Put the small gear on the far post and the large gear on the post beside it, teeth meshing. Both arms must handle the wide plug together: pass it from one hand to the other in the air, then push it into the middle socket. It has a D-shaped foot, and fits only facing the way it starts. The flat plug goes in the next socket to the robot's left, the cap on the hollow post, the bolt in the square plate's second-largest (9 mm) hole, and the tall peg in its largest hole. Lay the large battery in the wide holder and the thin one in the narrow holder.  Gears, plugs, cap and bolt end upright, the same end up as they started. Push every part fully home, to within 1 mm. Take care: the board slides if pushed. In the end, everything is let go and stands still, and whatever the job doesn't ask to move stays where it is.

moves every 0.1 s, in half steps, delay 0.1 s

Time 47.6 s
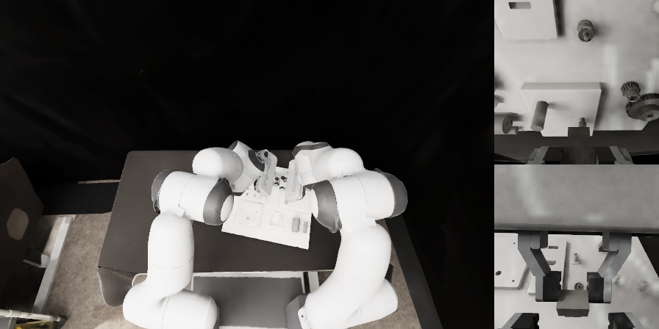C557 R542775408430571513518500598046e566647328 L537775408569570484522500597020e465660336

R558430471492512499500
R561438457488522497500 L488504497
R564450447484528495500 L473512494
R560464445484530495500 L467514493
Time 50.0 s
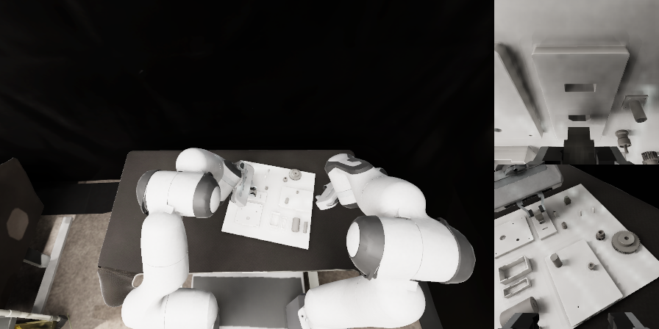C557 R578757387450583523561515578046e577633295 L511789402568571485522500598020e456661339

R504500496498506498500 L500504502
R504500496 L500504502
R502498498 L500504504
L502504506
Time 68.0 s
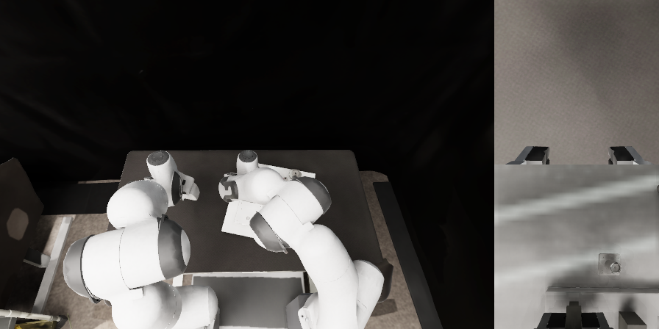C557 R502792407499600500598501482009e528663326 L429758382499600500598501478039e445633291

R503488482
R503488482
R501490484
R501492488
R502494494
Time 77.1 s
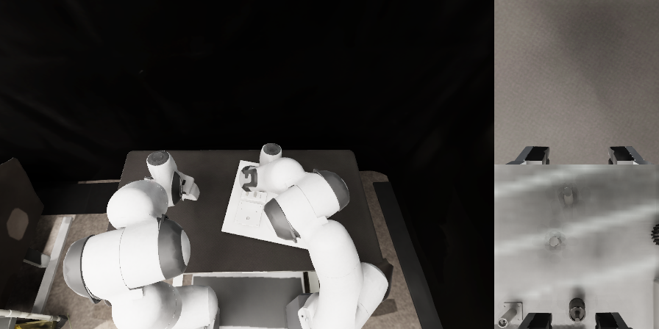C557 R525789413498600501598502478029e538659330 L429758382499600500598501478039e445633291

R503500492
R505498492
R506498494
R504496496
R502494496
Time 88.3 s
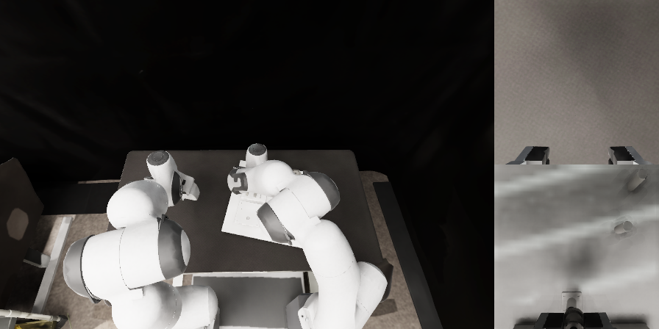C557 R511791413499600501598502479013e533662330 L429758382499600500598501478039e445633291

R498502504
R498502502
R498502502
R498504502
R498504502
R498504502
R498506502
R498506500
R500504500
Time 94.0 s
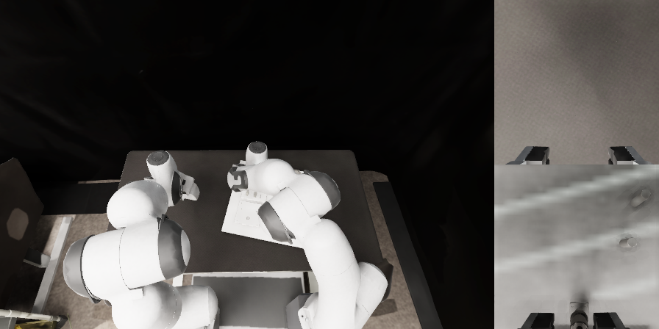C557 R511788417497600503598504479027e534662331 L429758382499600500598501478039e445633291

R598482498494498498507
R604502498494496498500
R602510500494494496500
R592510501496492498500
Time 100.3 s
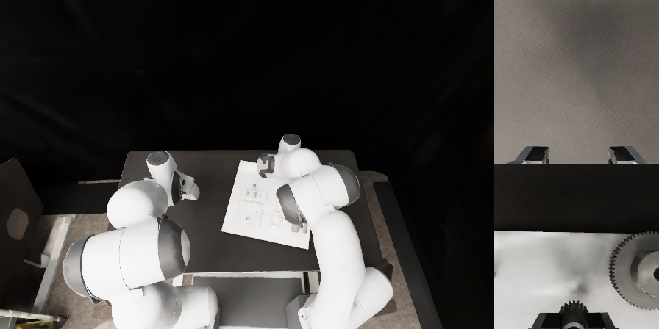C557 R544790427498600500598502481015e546664339 L429758382499600500598501478039e445633291

R448478532
R456486532
R464492531
R474498526
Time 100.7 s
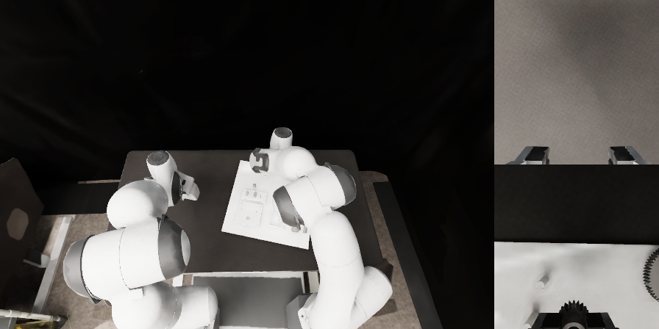C557 R535786431497600500598503481015e544664339 L429758382499600500598501478039e445633291

R480506524
R485512519
R489516517
R489518515
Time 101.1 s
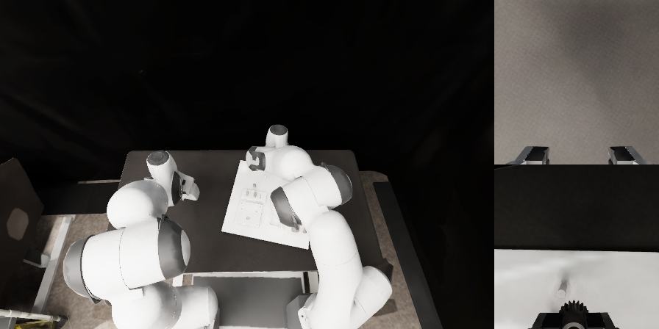C557 R531786434497600500598503481015e543666339 L429758382499600500598501478039e445633291

R489518515
R487516515
R489512513
R493508509
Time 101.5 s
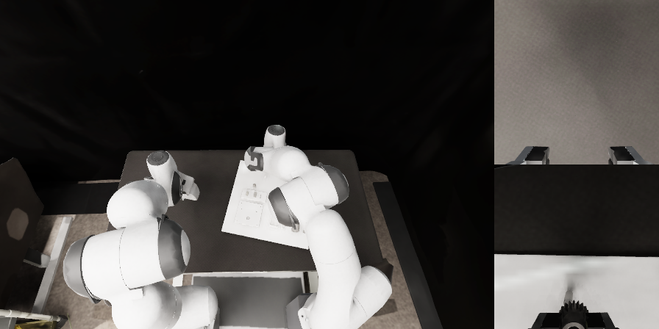C557 R530788435498600500598502481015e542668341 L429758382499600500598501478039e445633291

R494504506
R496502504
R498502504
R498502502
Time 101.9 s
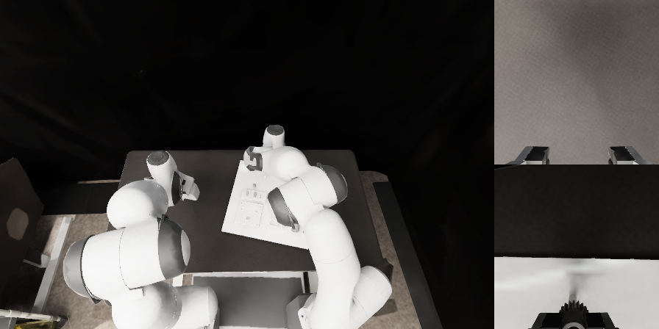C557 R529788436498600500598502481015e541669341 L429758382499600500598501478039e445633291

hold
hold
hold
hold
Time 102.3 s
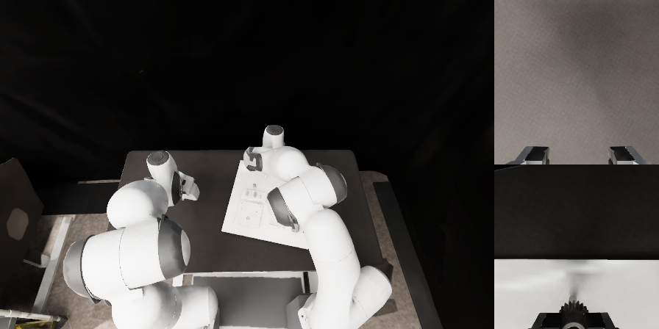C557 R529789436499600500598501480015e541670341 L429758382499600500598501478039e445633291

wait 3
R500504502
R500506502
R500508502
R500506502
R500504504
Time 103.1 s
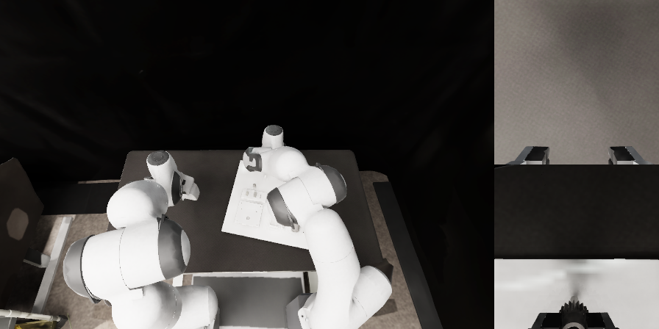C557 R529789436499600500598501480015e541670341 L429758382499600500598501478039e445633291

R502504504
R502502504
R502502502
R502502502
hold
R500502502
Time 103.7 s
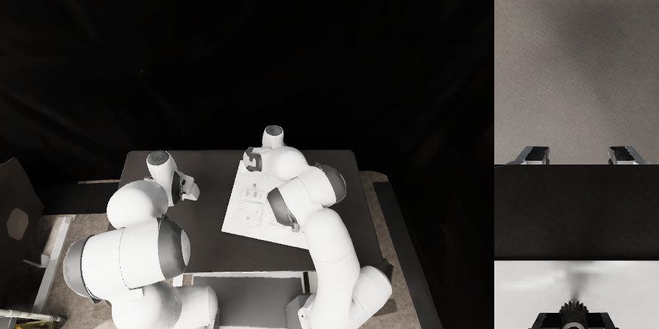C557 R529790436499600500598501480015e541670342 L429758382499600500598501478039e445633291

R500502500
R498504500
hold
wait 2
R500502502
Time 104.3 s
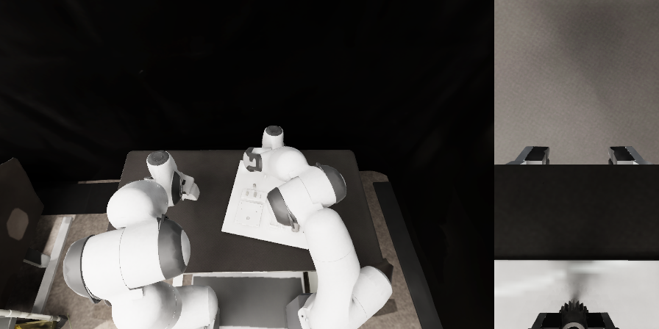C557 R529790436499600500598501480015e541671342 L429758382499600500598501478039e445633291

hold
hold
R500502500
hold
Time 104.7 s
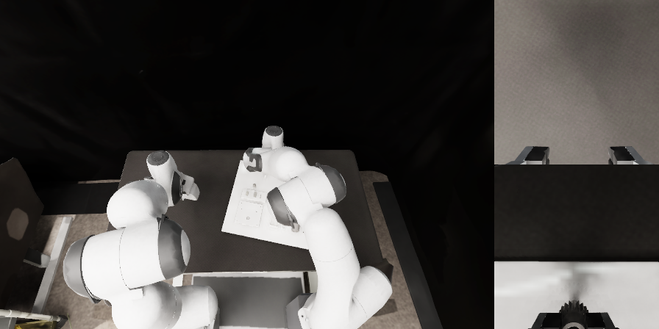C557 R529791436499600500598501480015e541671342 L429758382499600500598501478039e445633291

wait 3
R500504500
R500508502
R500514502
R500518502
R500520502
R500522502
R500520500
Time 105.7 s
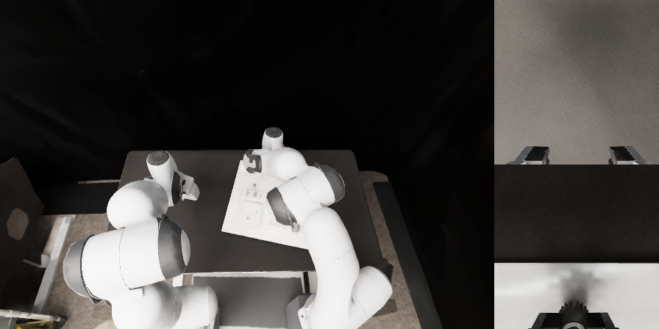C557 R529793436499600500598501480015e541672343 L429758382499600500598501478039e445633291

R500520498
R500514498
R500516496
R500522494
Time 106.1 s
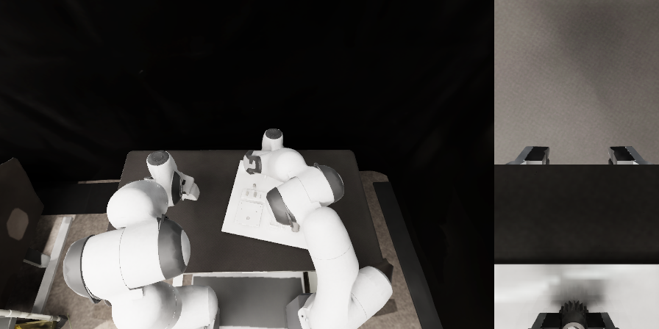C557 R529795436499600501598501480015e541673344 L429758382499600500598501478039e445633291

R500522494
R501528492
R500500500
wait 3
R500500500500500500516
R500500500500500500516
R500500500500500500515
hold
hold
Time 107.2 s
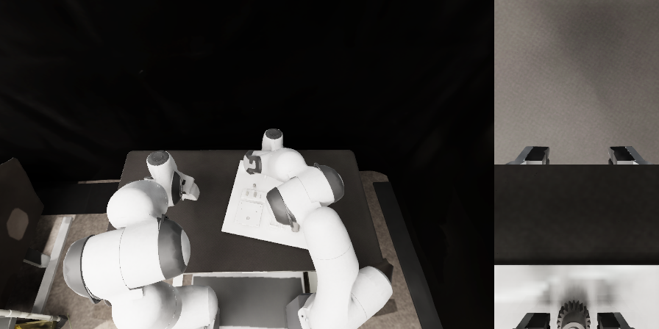C557 R529795436499600501598501480031e541673344 L429758382499600500598501478039e445633291

hold
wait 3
R500478500
R500458500
R522436494
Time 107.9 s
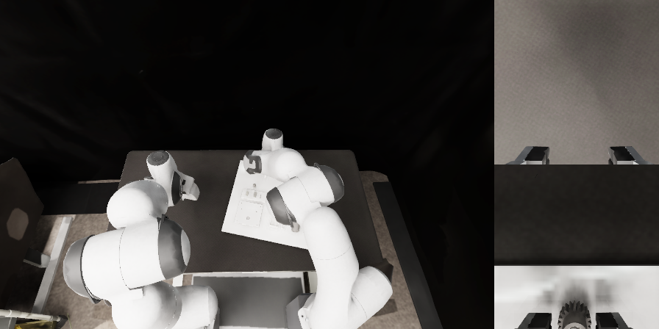C557 R529794437499600501598501480029e541673343 L429758382499600500598501478039e445633291

R545420488
R572436476496500498523
R594460466496498498523
R603486458494498498514
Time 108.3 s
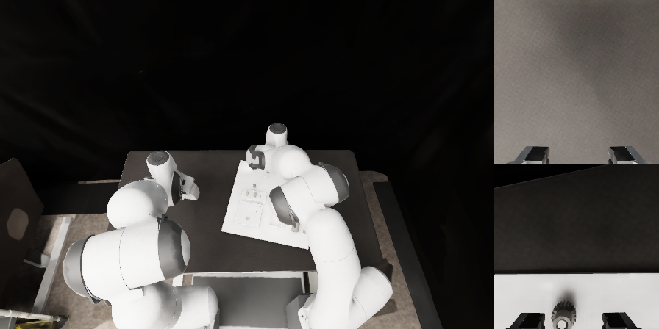C557 R534787439498600503598502479045e543669342 L429758382499600500598501478039e445633291

R605502455
R593506460
R577504464
R562500467
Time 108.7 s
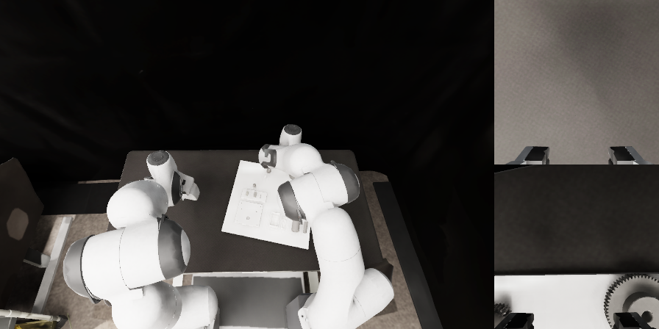C557 R549788436499600500598501478053e549667343 L429758382499600500598501478039e445633291

R538494473
R528494474
R524494476
R524494476
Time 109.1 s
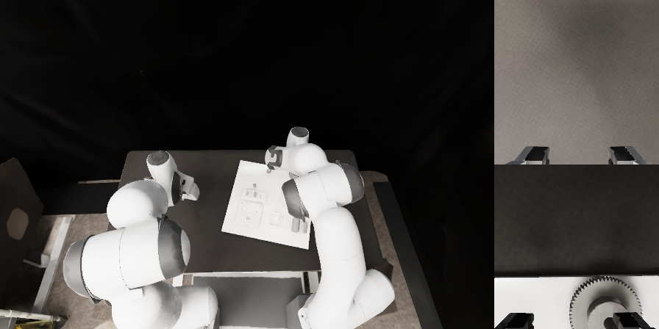C557 R556790434500600500598500479053e551666343 L429758382499600500598501478039e445633291

R524494478
R522494478
R520494478
R518494478500498504500
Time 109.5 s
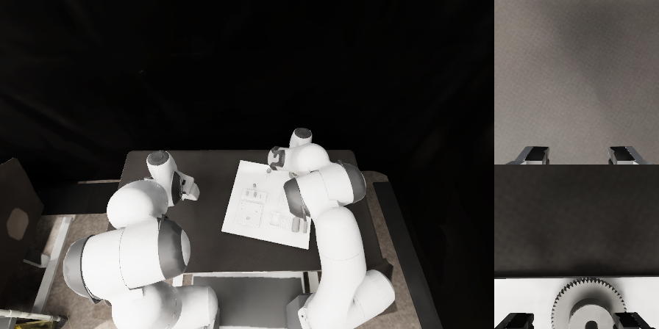C557 R559791433500600500598500479053e552666344 L429758382499600500598501478039e445633291

R516494479
R509492481
R503490482
R499490482
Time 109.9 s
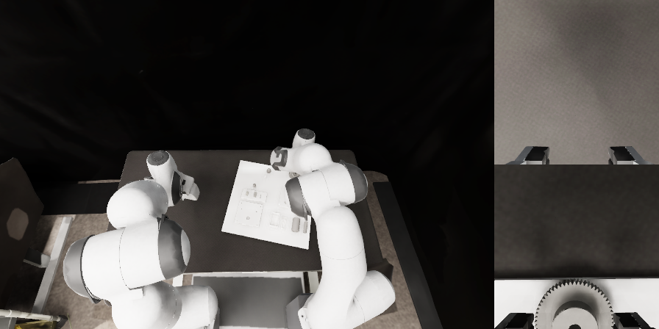C557 R562792433500600500598500479053e553666344 L429758382499600500598501478039e445633291

R497488482
R497488482
R499488484
R499490488
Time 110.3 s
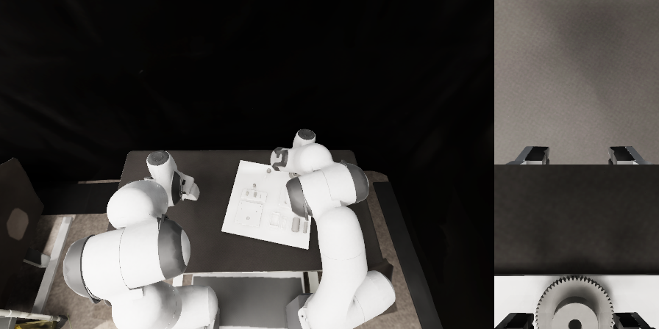C557 R562791432499600500598501480053e554665343 L429758382499600500598501478039e445633291

R502494494
hold
hold
R500506502
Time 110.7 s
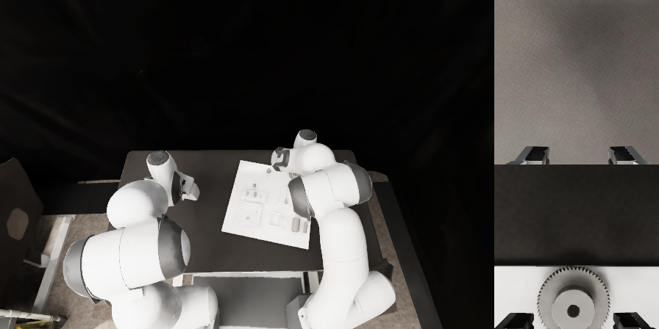C557 R562790431498600500598502480053e555664342 L429758382499600500598501478039e445633291

R500506502
R500504504
R500504504
R500504504
R500504504
R500504504
R500504504
R500504504
R500504504
R500502504
R500500504
R500500504
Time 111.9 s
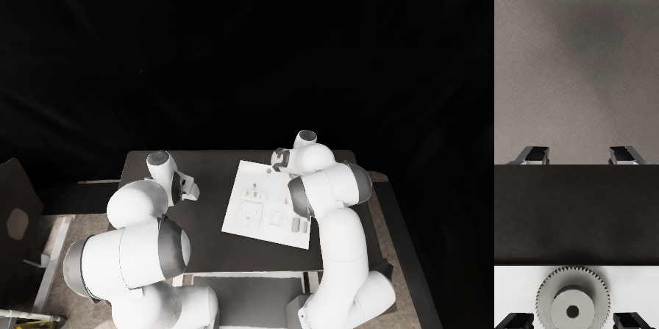C557 R562790430498600500598502480052e555664342 L429758382499600500598501478039e445633291

hold
hold
hold
hold
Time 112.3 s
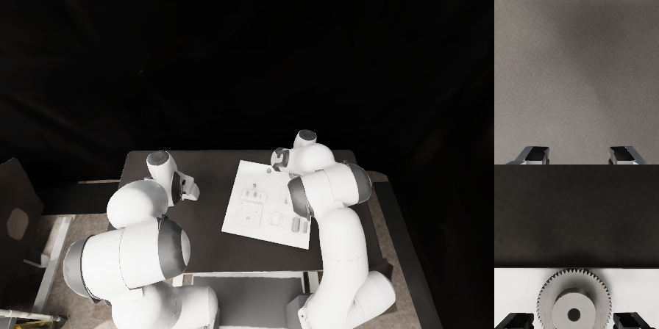C557 R562790431498600500598502480052e554664343 L429758382499600500598501478039e445633291

hold
R500506500
R500512500
R500516500
R500520500
R498522502
R498522502
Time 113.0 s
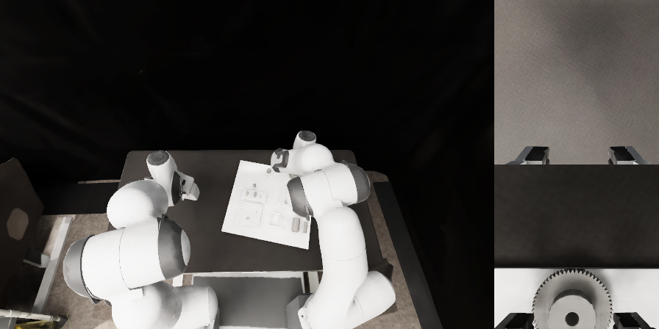C557 R562792431499600500598501480052e554665343 L429758382499600500598501478039e445633291

R496516502
R496510504
R496504504
R496502504
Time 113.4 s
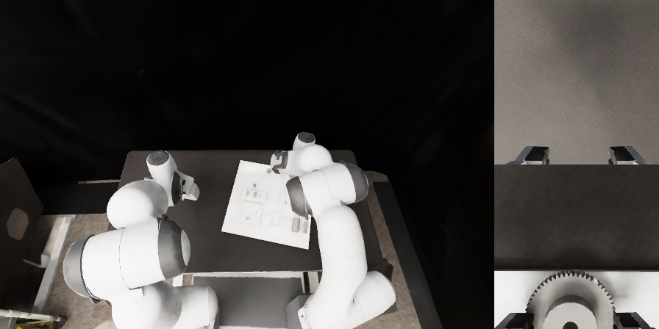C557 R562795431499600499598500480052e554667344 L429758382499600500598501478039e445633291

R496500502
R496500500
hold
hold
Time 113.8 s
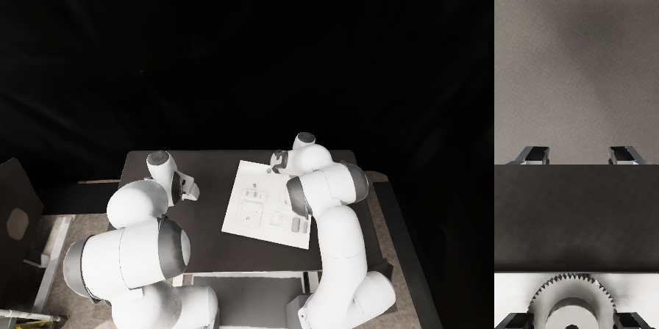C557 R562795431499600500598501480052e554667345 L429758382499600500598501478039e445633291

hold
hold
hold
R500500498500500500460
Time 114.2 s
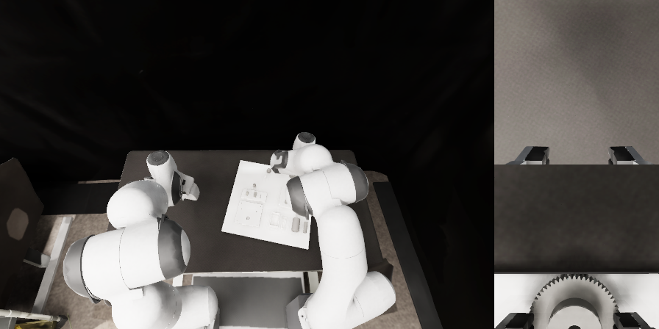C557 R562795431498600500598502480052e554667345 L429758382499600500598501478039e445633291

R500500498500500500460
R500500498500500500464
R500500498500500500468
R500500498500500500468
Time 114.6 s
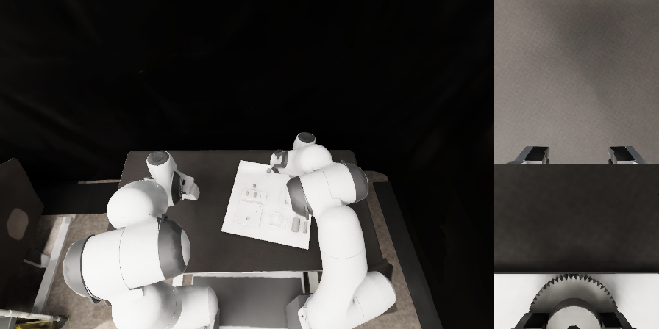C557 R561795431498600500598502479033e554667345 L429758382499600500598501478039e445633291

R500500498500500500468
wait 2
R494482498
R488462497
R459454495
R431448489
R416452483
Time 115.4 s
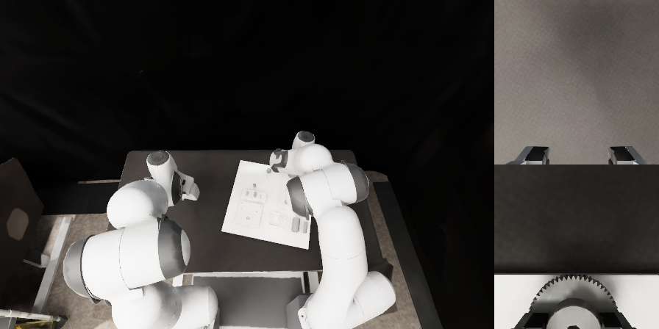C557 R559792432498600502598503480033e554666344 L429758382499600500598501478039e445633291

R406462477
R406470475496502496490
R410474475496504496490
R416478477496504494490
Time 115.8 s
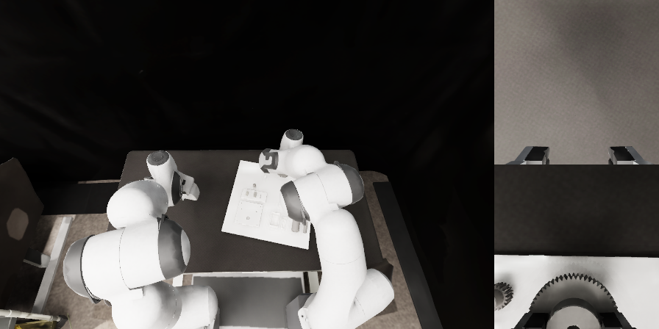C557 R544788431496600503598504481033e549664340 L429758382499600500598501478039e445633291

R426482480494504494490
R436482483494504494490
R449484488496502496490
R465484493496502496490
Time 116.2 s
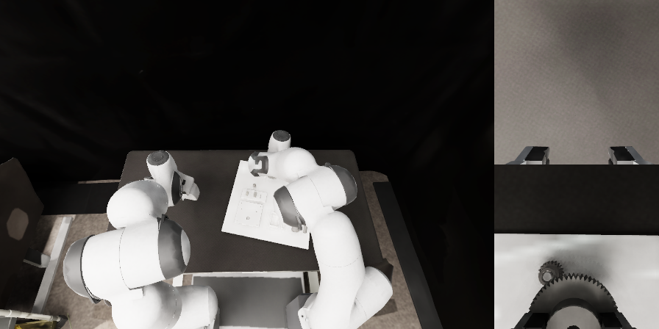C557 R532787429496600502598504481033e545663338 L429758382499600500598501478039e445633291

R473490494496502494490
R480496496496504494490
R482500497496504494490
R482502497496504494490
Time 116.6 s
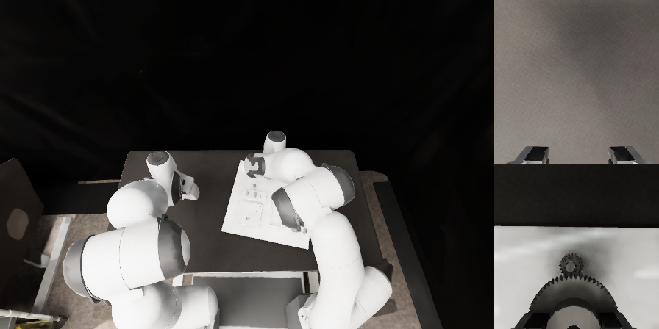C557 R528787428496600502598505481033e543663337 L429758382499600500598501478039e445633291

R482506499496502494490
R482508499498502494490
R482510501498502494490
R486508503498502494490
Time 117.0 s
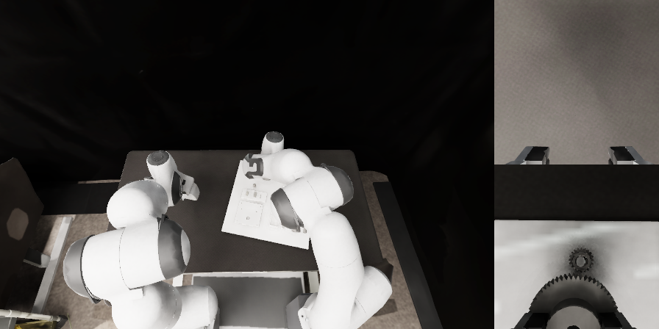C557 R526788427495600501598505481033e543664337 L429758382499600500598501478039e445633291

R490504505498504494490
R494502506498504494490
R496500506498504494490
R496500506498502494490
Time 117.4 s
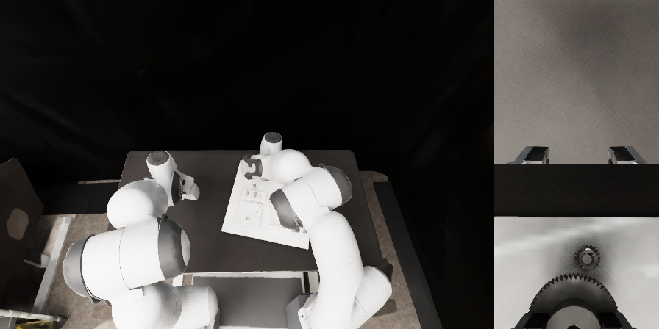C557 R525789427495600501598505481033e542664338 L429758382499600500598501478039e445633291

R498500506498502494490
R498500504498502494490
hold
hold
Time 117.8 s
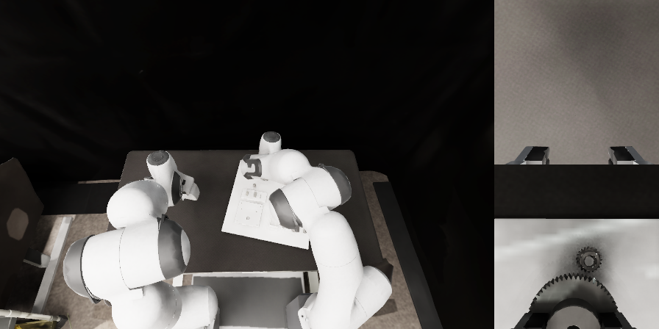C557 R524789427497600500598503480033e542665338 L429758382499600500598501478039e445633291

hold
R504498500
R504498500
hold
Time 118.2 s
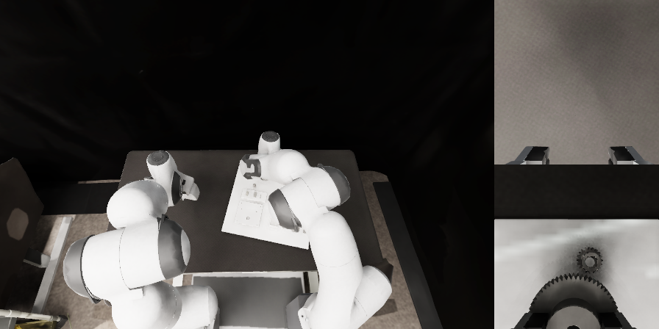C557 R524789427498600500598502479033e541665338 L429758382499600500598501478039e445633291

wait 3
R500502498
R500506500500502500490
R500506500
R500506500
R500504500
R500504500
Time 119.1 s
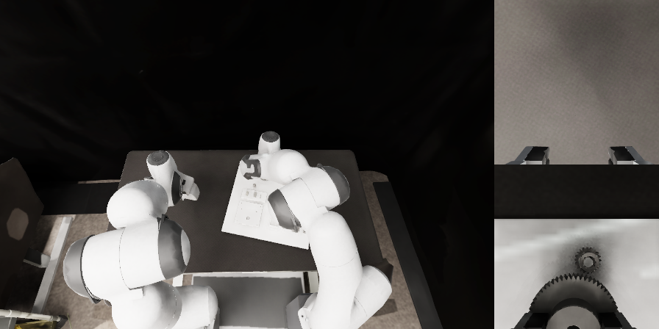C557 R524789427498600500598502479033e541665338 L429758382499600500598501478039e445633291

hold
hold
R500502502
R498502502
R498502502
R498504502
R498504502
R498504502
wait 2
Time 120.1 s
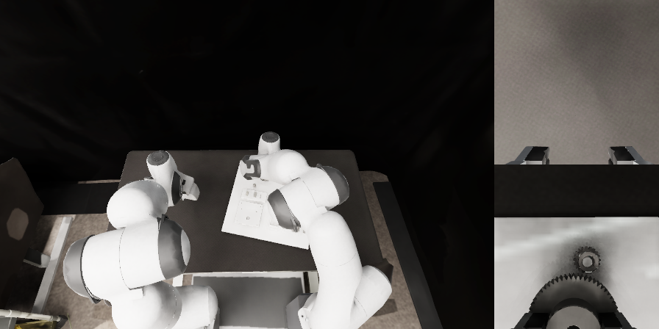C557 R524790427499600499598501479033e541666338 L429758382499600500598501478039e445633291

hold
R498502500
hold
R498504500
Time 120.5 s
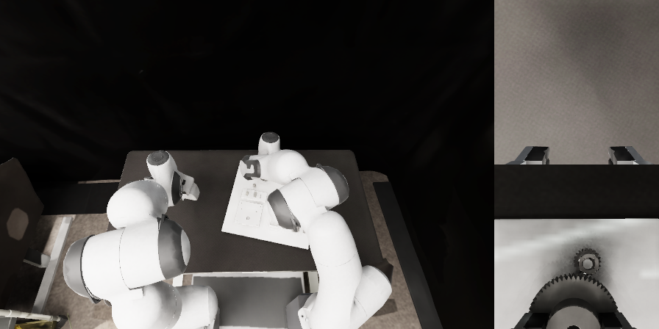C557 R524790428499600500598501479033e541666338 L429758382499600500598501478039e445633291

hold
hold
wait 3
R498504500
R498508500
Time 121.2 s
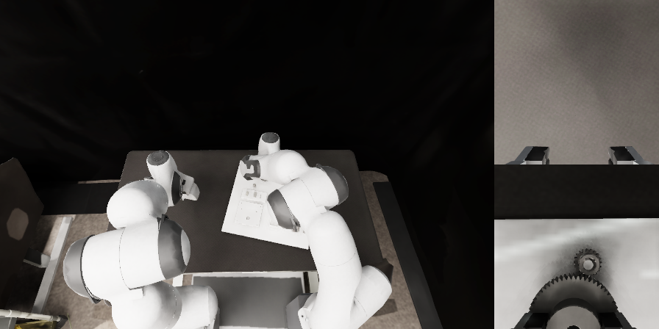C557 R524791428498600500598502478033e541666339 L429758382499600500598501478039e445633291

R500514500
R500518500
R500522500
R500522500
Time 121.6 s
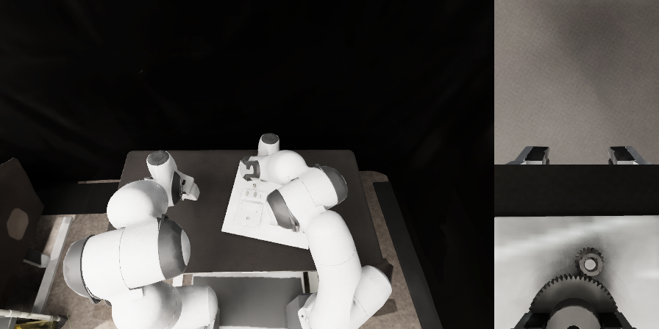C557 R524792427499600500598501478033e540667339 L429758382499600500598501478039e445633291

R500516500
R502516498
R502514498
R502512498
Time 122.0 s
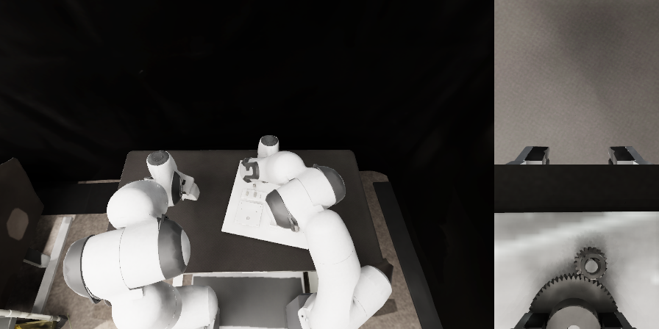C557 R524795427499600500598501478033e540669340 L429758382499600500598501478039e445633291

R502518496
R504522494
R504524494
R503528492
R500500500500500500490
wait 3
R500500500500500500514
R500500500500500500514
R500500500500500500514
R500500500500500500506
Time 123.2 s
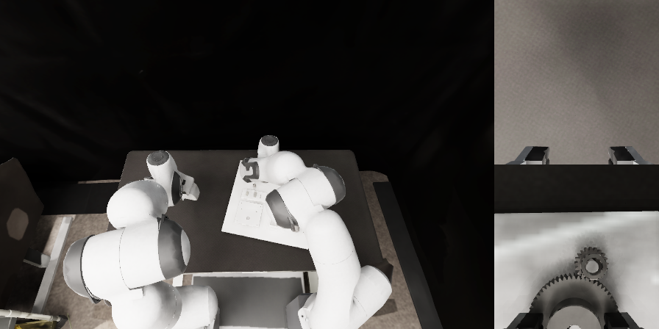C557 R524795427499600500597502478043e540669340 L429758382499600500598501478039e445633291

hold
R504500500
R504500502
R504480500
R502460500
R521442486
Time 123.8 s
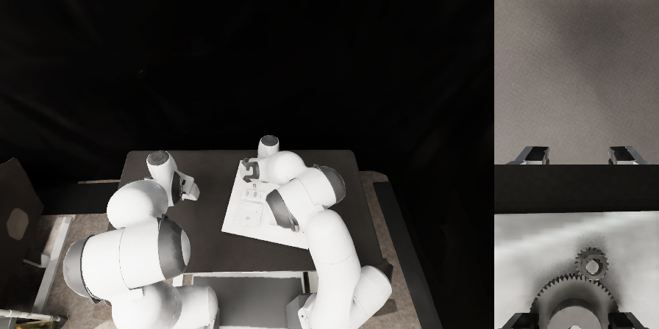C557 R524794428498600501597502477046e540668340 L429758382499600500598501478039e445633291

R544426470
R570438450498498498483
R589454433496498498483
R592472426496496498494
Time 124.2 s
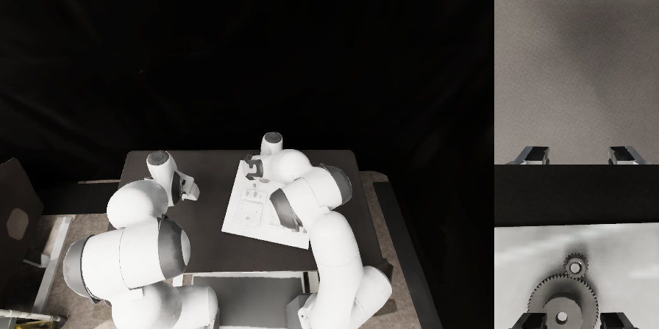C557 R528788427498600502597502476027e543664338 L429758382499600500598501478039e445633291

R592484422496494500510
R592490422498492500500
R588492425498492500500
R584492427500492500500
